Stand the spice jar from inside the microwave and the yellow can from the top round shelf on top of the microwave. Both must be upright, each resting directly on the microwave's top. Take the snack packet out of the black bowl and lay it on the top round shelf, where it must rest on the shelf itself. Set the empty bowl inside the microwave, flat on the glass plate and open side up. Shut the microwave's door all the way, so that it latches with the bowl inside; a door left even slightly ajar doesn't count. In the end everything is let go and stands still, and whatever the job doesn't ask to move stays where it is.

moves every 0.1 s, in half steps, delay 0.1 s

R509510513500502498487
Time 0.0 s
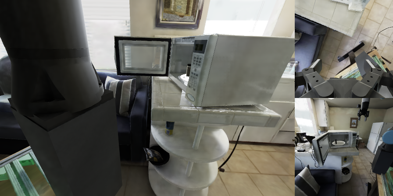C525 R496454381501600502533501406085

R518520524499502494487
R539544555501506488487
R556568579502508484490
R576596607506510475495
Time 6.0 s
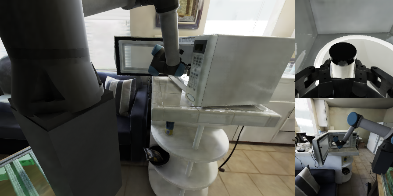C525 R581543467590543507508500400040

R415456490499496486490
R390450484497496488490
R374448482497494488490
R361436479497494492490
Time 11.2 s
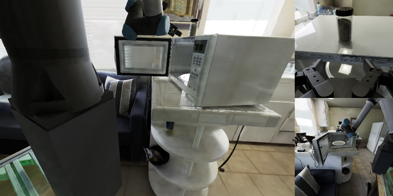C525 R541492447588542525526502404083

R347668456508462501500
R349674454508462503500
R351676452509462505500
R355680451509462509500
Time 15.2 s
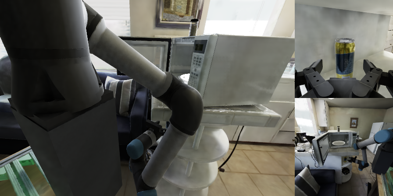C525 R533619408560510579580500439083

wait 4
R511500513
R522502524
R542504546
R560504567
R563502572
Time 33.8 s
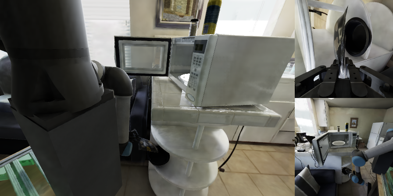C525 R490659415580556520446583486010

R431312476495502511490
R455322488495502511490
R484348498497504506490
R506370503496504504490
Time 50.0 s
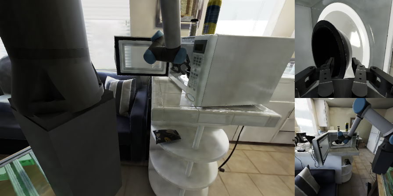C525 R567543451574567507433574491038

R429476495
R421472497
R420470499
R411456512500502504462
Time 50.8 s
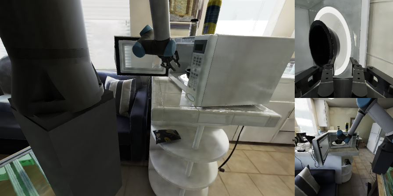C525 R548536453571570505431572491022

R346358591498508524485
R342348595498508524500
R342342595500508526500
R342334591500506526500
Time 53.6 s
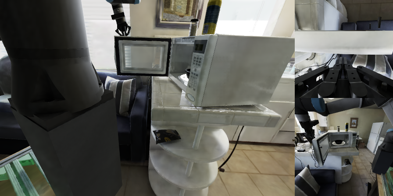C525 R458500510525597499403525502002

R496502500
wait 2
R497500486498496500499
R498500474498494500499
R496498458498490500499
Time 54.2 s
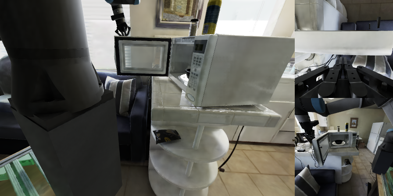C525 R458501510525597499403525501002

R497492446498488498499
R497488430498484498499
R498486418498480496499
R502486391493470495499
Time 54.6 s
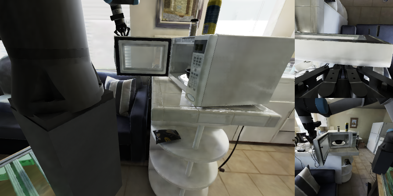C525 R457502504525597499403525496002

R506486369491460493499
R517486342489450491499
R526486323487442489499
R542486309485436489499
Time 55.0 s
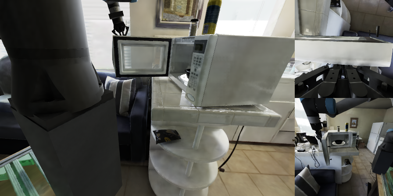C525 R457502489527596499405526481002

R554488304483434488499
R572488304481432488499
R584488307481432488499
R601488314481432486499
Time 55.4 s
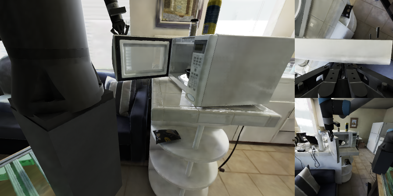C525 R463502466531595500416528454002

R612490321479432486499
R627490329479432486499
R636490339479432486499
R649490350477434486499
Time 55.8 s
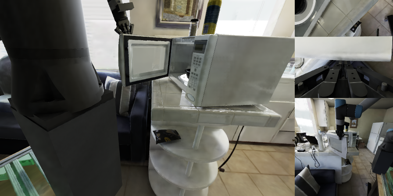C525 R475502444536593501434526430002

R658490359477434486499
R667492374476434484499
R674492385474436484499
R682492401474436484499
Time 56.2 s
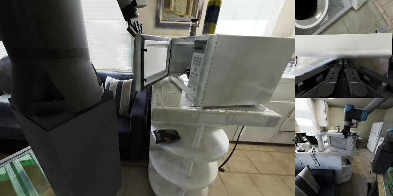C525 R493502428540592503457521412002

R685492412474438484499
R678490429475442486499
R671490442477446486499
R649490458481454488499
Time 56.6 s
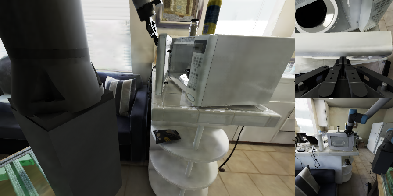C525 R515502417545589504483513402002

R628492470483462490499
R596496479487470491499
R573496487489478495499
R556496493493484495499
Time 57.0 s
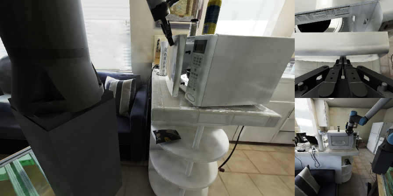C525 R530501413547588505500506400002

R546494496494488497499
R540494498496490496499
R536494499496490496499
R536494499496492496499
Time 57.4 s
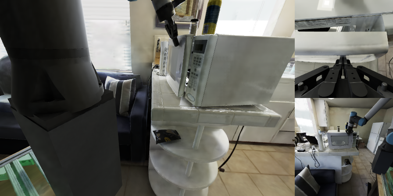C525 R536501412548587505506503400002

R534494501496492496499
R536494501498492496499
R536494501498492496499
R536494501498494498499
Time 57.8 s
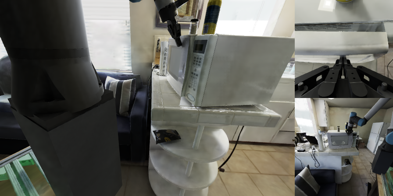C525 R539501412549587506510501400002

R536494501
R528494501
R522494502
R516494501
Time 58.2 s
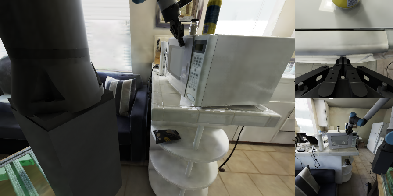C525 R542501412549587506512500401002

R510494501
R500500500
hold
hold
hold
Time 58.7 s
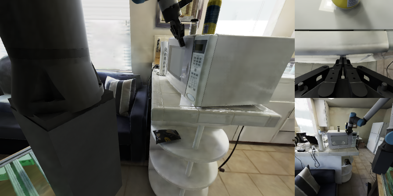C525 R542502412549587506512500401002

hold
hold
R490494497500500500540
R478490496500500500540
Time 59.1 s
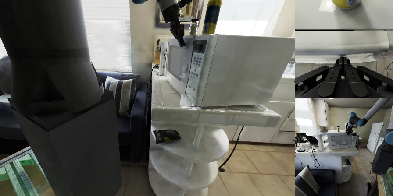C525 R542502412549587506512500401002

R451476493500500500540
R431462490500500500540
R417448490500500500540
R409436488500500500540
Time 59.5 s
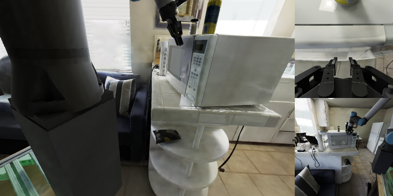C525 R537500411549587506512500401031

R419438490500500500540
R431444490500500500540
R453460492500500500538
R469472495500500500526
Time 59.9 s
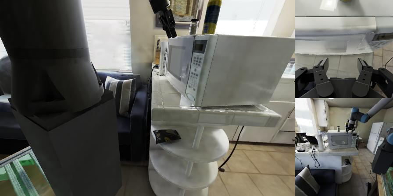C525 R528493410549587506512500401066

R484484496500500500513
R492490497500500500505
R496494498
R498496498
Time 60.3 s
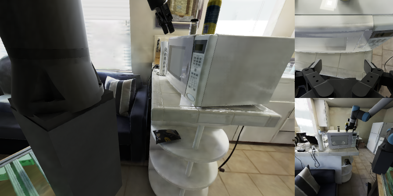C525 R525491410549587506512500401085

R498496500
hold
hold
hold
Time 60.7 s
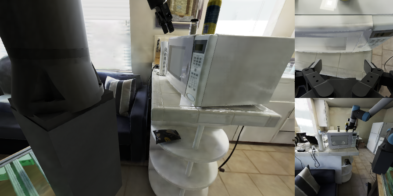C525 R525490410549587506512500401085

hold
hold
hold
hold
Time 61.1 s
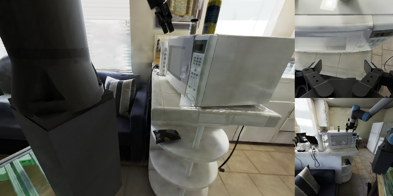C525 R525490410549587506512500401085

hold
hold
hold
hold
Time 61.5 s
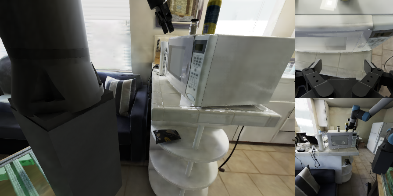C525 R525490410549587506512500401085

hold
hold
hold
hold
